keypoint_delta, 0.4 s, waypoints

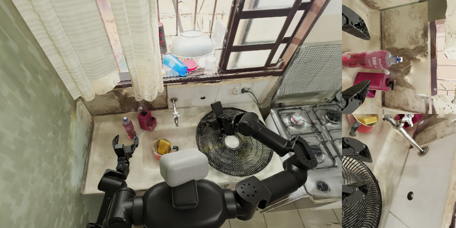R 188 1021 650, -33 71 62, 88 0 47, 41. L -298 1047 573, -8 18 98, 100 0 8, 92. Camera 1213, -2 83 56, 100 2 0

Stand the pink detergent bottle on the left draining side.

R500500500496500498504499502 L495513572499499501499499500
